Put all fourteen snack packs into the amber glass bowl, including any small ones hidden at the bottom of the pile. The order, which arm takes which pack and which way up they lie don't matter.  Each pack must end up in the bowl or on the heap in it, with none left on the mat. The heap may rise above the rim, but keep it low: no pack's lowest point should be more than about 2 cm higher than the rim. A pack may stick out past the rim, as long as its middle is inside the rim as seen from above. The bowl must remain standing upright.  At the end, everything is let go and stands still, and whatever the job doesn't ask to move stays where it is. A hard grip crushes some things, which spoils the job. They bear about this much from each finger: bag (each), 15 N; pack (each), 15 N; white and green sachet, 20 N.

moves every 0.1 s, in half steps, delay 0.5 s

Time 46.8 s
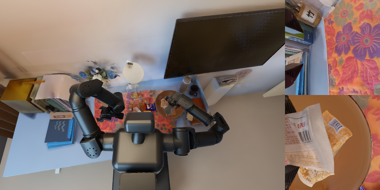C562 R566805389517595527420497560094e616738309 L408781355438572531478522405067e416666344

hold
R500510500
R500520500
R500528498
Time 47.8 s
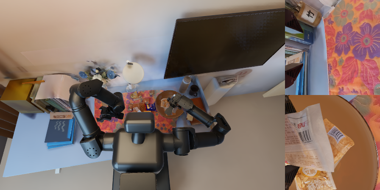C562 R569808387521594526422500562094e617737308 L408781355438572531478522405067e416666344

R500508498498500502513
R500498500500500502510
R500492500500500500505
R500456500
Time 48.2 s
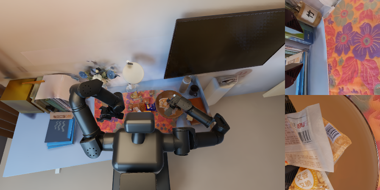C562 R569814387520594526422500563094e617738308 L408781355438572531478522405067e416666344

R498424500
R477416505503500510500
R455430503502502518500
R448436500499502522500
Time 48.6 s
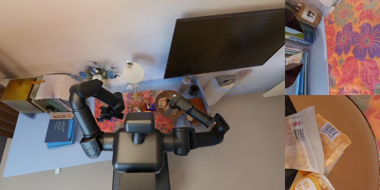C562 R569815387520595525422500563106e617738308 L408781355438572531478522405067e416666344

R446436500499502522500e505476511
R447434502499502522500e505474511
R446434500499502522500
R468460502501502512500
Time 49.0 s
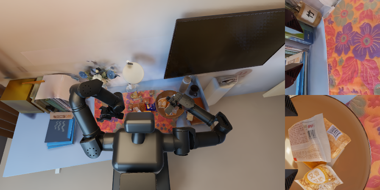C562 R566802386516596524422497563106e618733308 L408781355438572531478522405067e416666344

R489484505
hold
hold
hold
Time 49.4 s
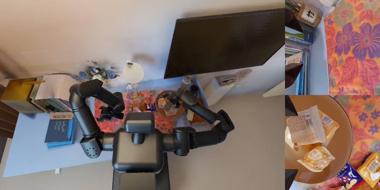C562 R555790385500598522425486565106e619730310 L408781355438572531478522405067e416666344

R488506499498500504500e498504502
R456522497492504513500e486524516
R412544494483508524500e470548537
R369560485472508531500e449566556
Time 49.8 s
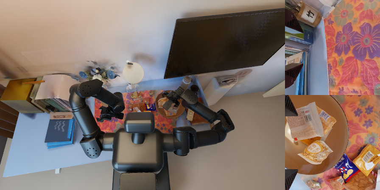C562 R552786385497597522426483565106e619730311 L408781355438572531478522405067e416666344

R336566475466506532500e429574572
R313564460464502530500e412570580
R305558443463498522500e397560585
R315552430464494512500e387546586
R334544424469490504500e388530578
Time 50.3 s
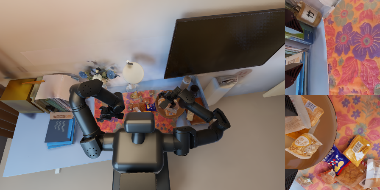C562 R540792384487598514431480569106e614736316 L408781355438572531478522405067e416666344

R367536428476488497500e398516563
R406526443485490494500e420506547
R446516463493494495500e451500526
R482508486e481500510
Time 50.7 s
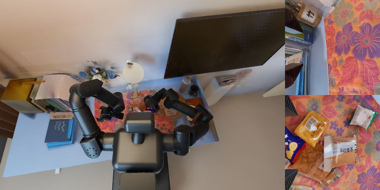C562 R504805375469595490436487575106e597749331 L408781355438572531478522405067e416666344

R496502498
hold
hold
hold
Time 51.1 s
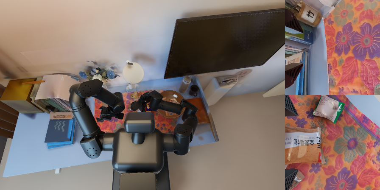C562 R480811362471592474431499572106e579753342 L408781355438572531478522405067e416666344

R500510502
R496520500
R494526497
R495526493
R495526495
R495526495
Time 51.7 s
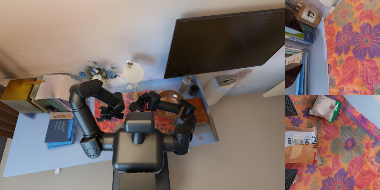C562 R479812361472592473430500572106e577753343 L408781355438572531478522405067e416666344

R496526496498498500495
R497526494498498500495
R497526494500500500495
R495528493
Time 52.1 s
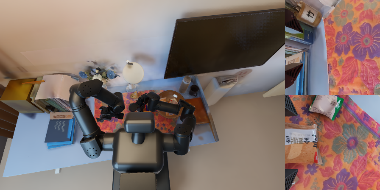C562 R478816361472592473431500572106e576754343 L408781355438572531478522405067e416666344

R497518494498500500494
R498506496498500500494
R500500498500500500494
R500500498500500500494
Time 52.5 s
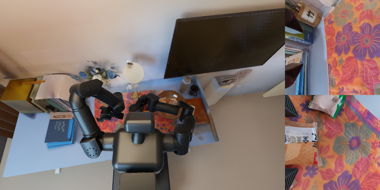C562 R477821361472592473430500572103e575755342 L408781355438572531478522405067e416666344

R500500498500500500494
R500500498500500500494
R500500498500500500494
R500502500500500500494
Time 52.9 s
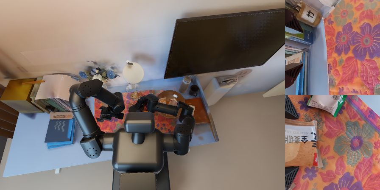C562 R476824360472592473430500572097e574756342 L408781355438572531478522405067e416666344

R500502500500500500494
R500502500500500500495
R500502500500500500507
R500490500
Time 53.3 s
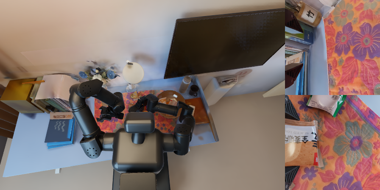C562 R476824360472592473430500572093e574756342 L408781355438572531478522405067e416666344

R500478500
R500454500
R498434504
R522422515501500512500
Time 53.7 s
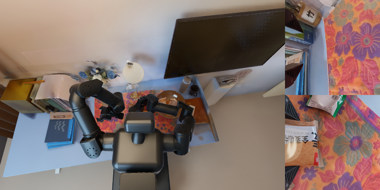C562 R476824360472592473430500572090e574756342 L408781355438572531478522405067e416666344

R548418524499502522500
R567420534501506524500
R561420529501504524500
R561420527499504524500
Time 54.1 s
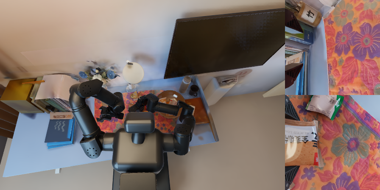C562 R477819359473592472430501572090e576755342 L408781355438572531478522405067e416666344

R563420530499506524500
R565422530501506522500
R565422530501504522500
R538452521500502514500
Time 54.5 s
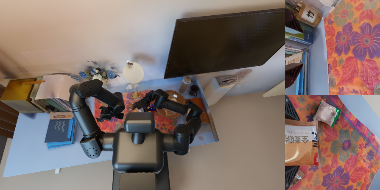C562 R486803363460587472431492572090e589750338 L408781355438572531478522405067e416666344

R515486512
hold
hold
hold
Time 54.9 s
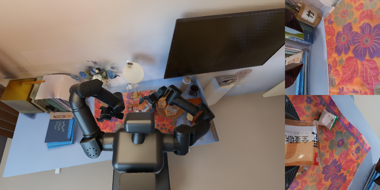C562 R498787368445579472435481574090e601745330 L408781355438572531478522405067e416666344

hold
hold
R520510520498508496500e502500496
R573538567494526485500e508502487
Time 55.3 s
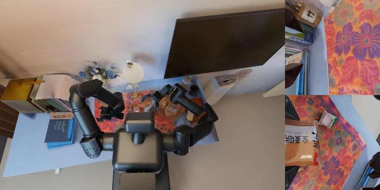C562 R501784370442576473437479575090e605743328 L408781355438572531478522405067e416666344

R646574612487548472500e513504477
R705596623480562465500e518506468
R730598597476564465500e518504466
R711582559477556471500e518502470
R644552527484538482500e512500479
R564520507493518493500e505500491
R514504502
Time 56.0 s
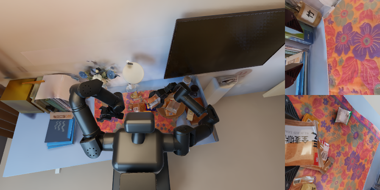C562 R521793384447582480453491588090e606743325 L408781355438572531478522405067e416666344

hold
hold
hold
R502510500
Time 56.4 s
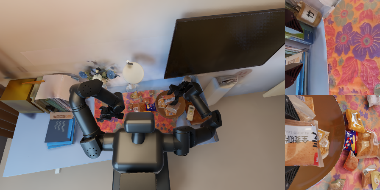C562 R555807395456589485483509598090e609744320 L408781355438572531478522405067e416666344

R500520500
R500526498
R500526498
R502516498498500500514e504490504
R500510498498500498513e505484505
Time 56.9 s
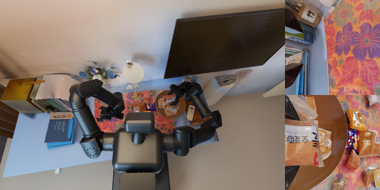C562 R556808395456589485485509598090e609744320 L408781355438572531478522405067e416666344

R504500496498500498510
R502492498
R502456500
R500424500
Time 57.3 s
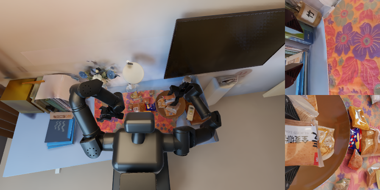C562 R556811396456588485485509598091e608745320 L408781355438572531478522405067e416666344

R484418498507500491495
R467434488512500481495e518458500
R469464488510498487495e512470501
R491486495504498496494
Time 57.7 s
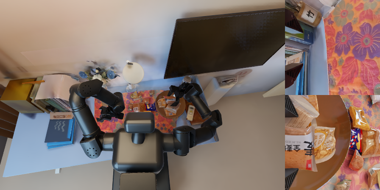C562 R556810395456588484485510598103e609742321 L408781355438572531478522405067e416666344

R502500498500500500494
R502500498500500500495
hold
hold
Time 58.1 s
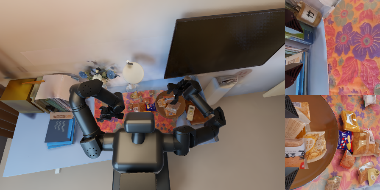C562 R552797394462592488486507599100e612737320 L408781355438572531478522405067e416666344

hold
hold
R490502499502494498500e497502506
R463506492509476495500e490504515
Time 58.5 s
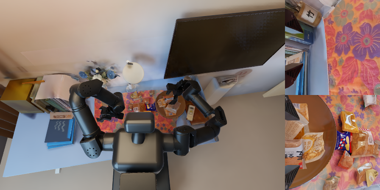C562 R552796393463592489486506599094e613735320 L408781355438572531478522405067e416666344

R424510479517452490500e481506528
R394512463524430485500e473508541
R376510445528414481500e466506550
R371508431535402480500e461500556
R381508420537396478500e459494558
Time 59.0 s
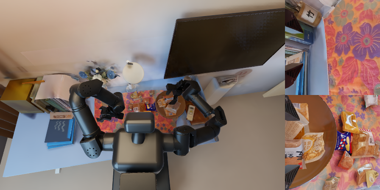C562 R551796393465593489482505598093e612735321 L408781355438572531478522405067e416666344

R399508414535398476500e457488555
R421506416533404478500e460484552
R444506427530418481500e467482542
R466506446524438485500e474482531
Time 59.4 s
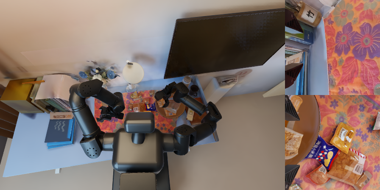C562 R530799385481598493436493577093e607737329 L408781355438572531478522405067e416666344

R484502466513462489500e484488520
R493500487505484495500e493494509
hold
hold
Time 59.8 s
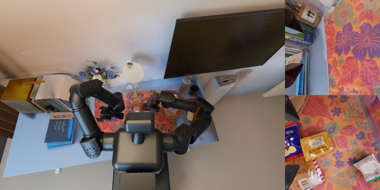C562 R512801369496599511401494516093e599735339 L408781355438572531478522405067e416666344

hold
hold
R502510502502500500495
R502520502502500500495
